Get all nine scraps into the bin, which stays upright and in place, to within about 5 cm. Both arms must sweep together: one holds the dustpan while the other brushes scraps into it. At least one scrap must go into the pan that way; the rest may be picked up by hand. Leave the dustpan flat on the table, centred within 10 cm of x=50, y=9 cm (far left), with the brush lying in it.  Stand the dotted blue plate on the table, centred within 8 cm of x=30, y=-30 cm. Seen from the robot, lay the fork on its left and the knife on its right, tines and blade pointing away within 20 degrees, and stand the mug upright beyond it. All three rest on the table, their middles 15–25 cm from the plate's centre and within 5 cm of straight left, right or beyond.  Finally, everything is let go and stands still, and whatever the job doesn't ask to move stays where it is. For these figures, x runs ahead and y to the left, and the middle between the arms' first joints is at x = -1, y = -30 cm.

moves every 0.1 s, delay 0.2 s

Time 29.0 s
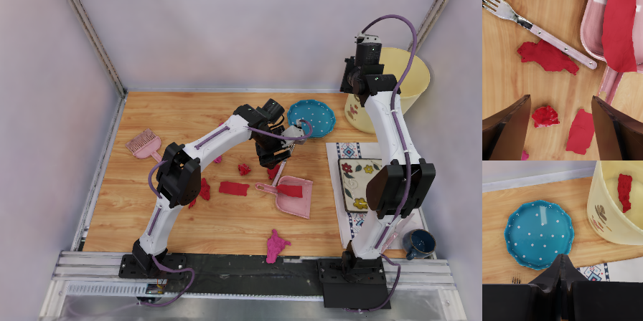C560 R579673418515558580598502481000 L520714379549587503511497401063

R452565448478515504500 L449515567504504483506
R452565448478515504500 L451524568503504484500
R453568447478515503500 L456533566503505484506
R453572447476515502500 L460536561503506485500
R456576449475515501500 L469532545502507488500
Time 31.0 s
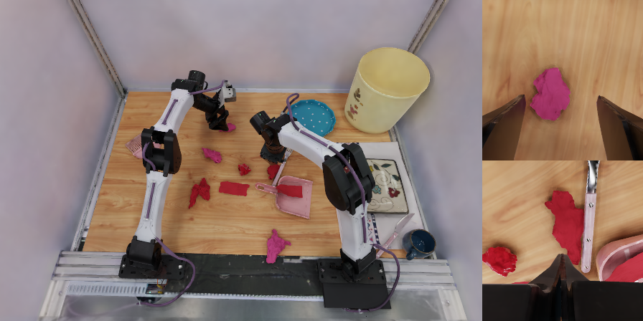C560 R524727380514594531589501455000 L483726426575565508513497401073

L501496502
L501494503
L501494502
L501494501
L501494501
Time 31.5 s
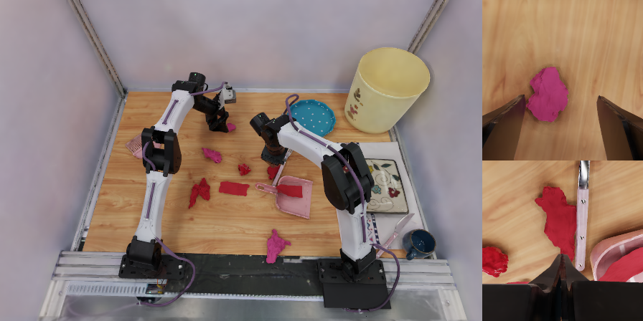C560 R525728379516594529589498455000 L483727426575565507513496401073

L501495500
L500495500
R501510505 L500495500
R502520510 L500495500
R502525510 L500495500
R501528509 L500495500
R502526507 L500496500
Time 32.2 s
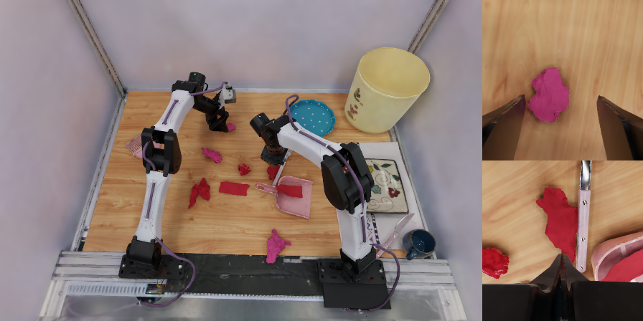C560 R525729379516594529589499455000 L483727426575565508513497401073

R502521506 L500498499
R502519507
R502519506
R502516505
R503513504 L500503499
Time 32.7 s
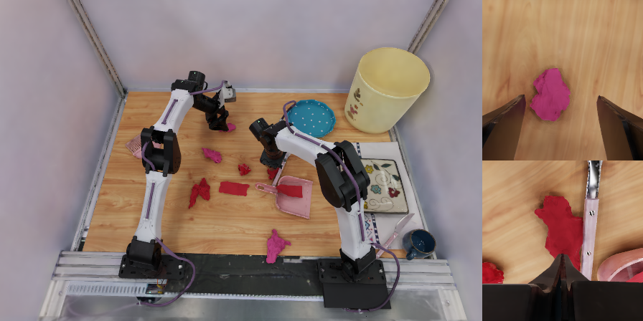C560 R524736380516594529589499455000 L483726426576565508513498401073

R498509508 L500503499
R493509510 L500503499
R488509513 L500503499
R485508514 L500503500
R485506512
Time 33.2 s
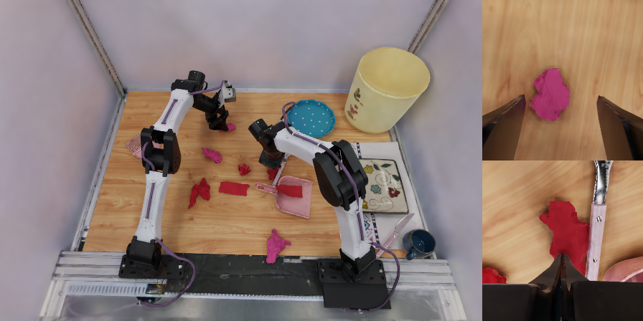C560 R524738381515594530589500455000 L483725426576565508513498401073

R486505511
R485497509
R485490508
R491479502501500498514
R497472498503499497513
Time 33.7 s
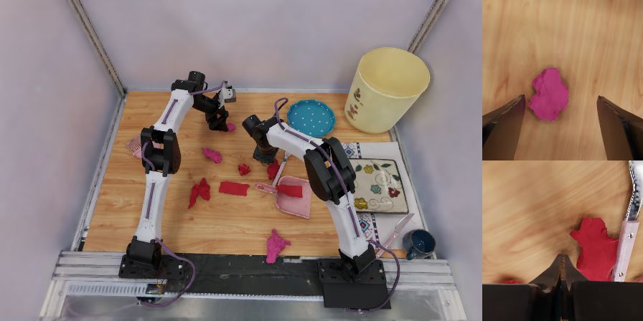C560 R519740387515594530589500455000 L483726426576565508513497401073

R503468489509496494540
R506463484517492491540
R505464488517493493540
R501468499515495497526 L500503499
R498478512511498500515 L500504499
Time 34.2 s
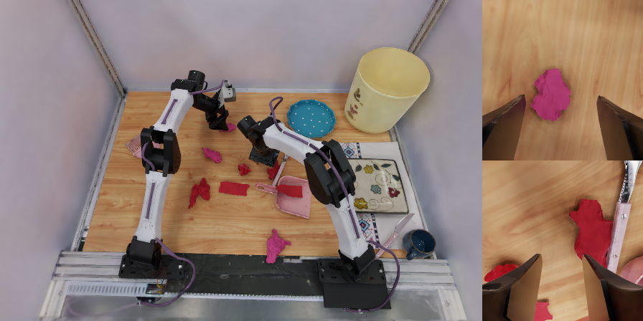C560 R517735384519593532591496458044 L483725427576565509513499401073

R502492512507499499507 L500504499
R504496509504500499500 L499504499
R504496508504500499500 L499505499
R503496506503500499500 L499505499
R503497505 L500505499
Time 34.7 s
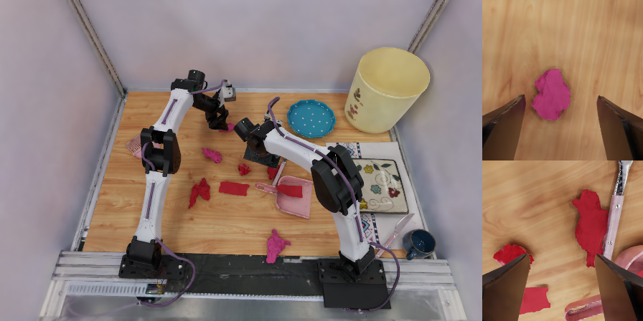C560 R516728382519588543593498463069 L483724427576565509513499401073

R502497503 L500505499
R501497502 L500504499
R500498500 L500504499
R500498499 L499505499
R499498499 L499504499
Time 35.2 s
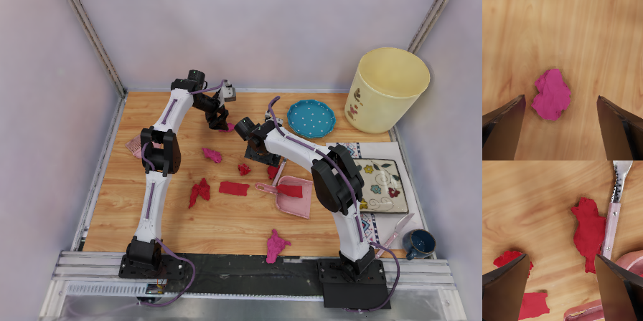C560 R517727384520587545593498463069 L483724427576565509513499401073

R499498499 L499504499
R499498499 L500504499
R499498499 L500503499
L500502500
hold
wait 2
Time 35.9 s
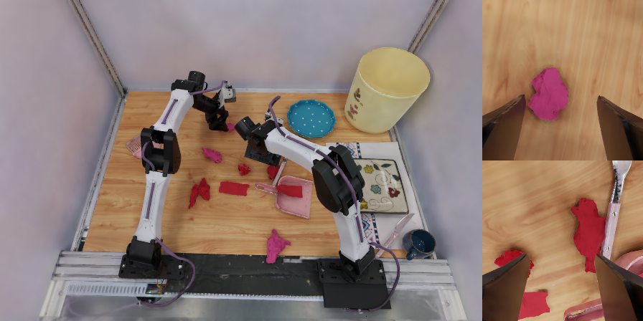C560 R517727384520587545593498463069 L483726426576565508513497401073

hold
R506506498498501501495
R513512496496503502495
R518516495495504502491 L500498502
R519517496494505504491 L500498502
R515516497495505505491 L500498502
R512516497495504506491 L500497502
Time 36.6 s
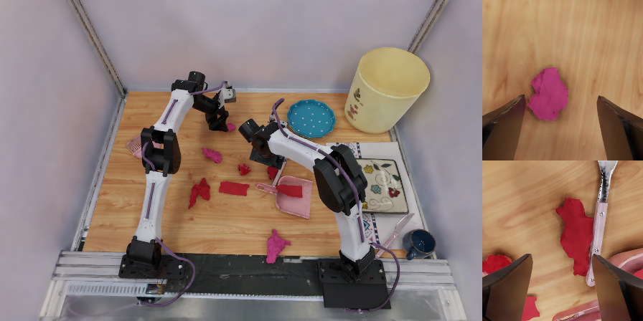C560 R522730382522588542592496460061 L483726426575565508513497401073

R504515498497502506491 L500496502
R499515499498501506491 L500496502
R494515501499500505491 L500497501
R493516501499500504491 L500497501
R493517502499500504491 L500498500
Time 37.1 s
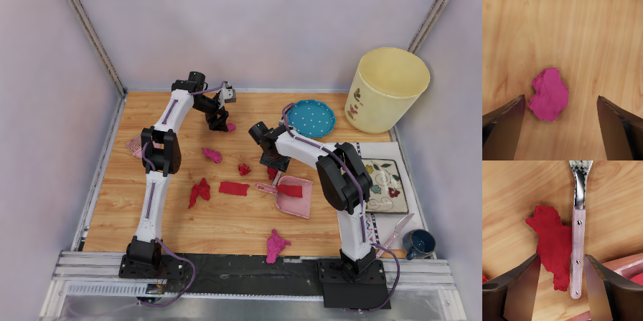C560 R528736381523590537590495457046 L483726426576565508513497401073

R495521500499500503491
R496519499498500502491
R496517498497500502491
R497515498497500501491
R498515496496500501491
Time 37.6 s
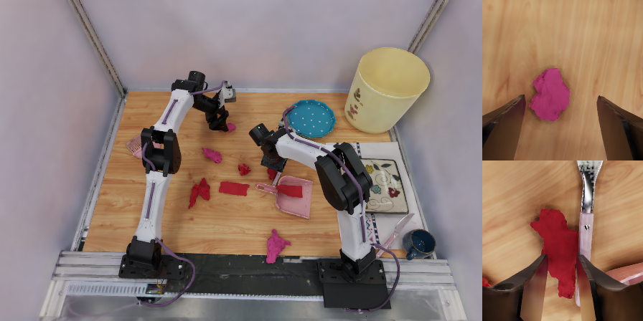C560 R526738382520590540590499457030 L483726426576565508513498401073

R494515498496500501491
R489515500495500500491
R485515503495500500491
R481514505496500501492
R480515505496500501494
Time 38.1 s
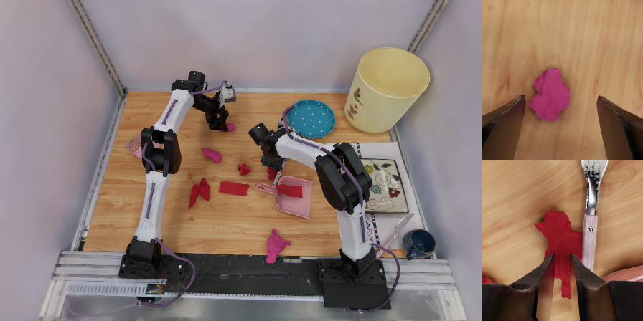C560 R526738383520589540590500457015 L483726426576565508513498401073

R481515504496501500495
R478514504495501500495
R477514502495500500500 L500498500
R482514498495500500500 L500497500
R488514494496500500500 L500497500
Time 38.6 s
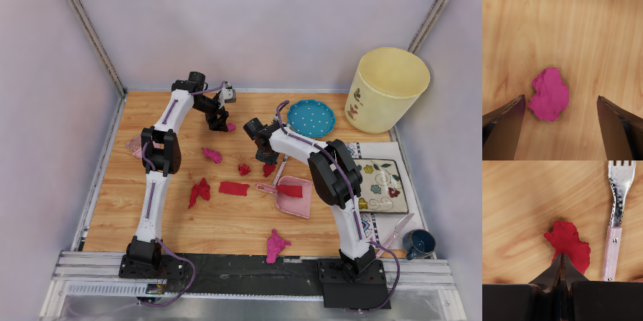C560 R522738388520589540590500456000 L483726426575565508513497401073

R492504492496500500500 L501497500
R493495492496500500500 L500497500
R494485490497498499519 L500497501
R494476489499496499519 L500497501
R495469485503492498540 L500497500
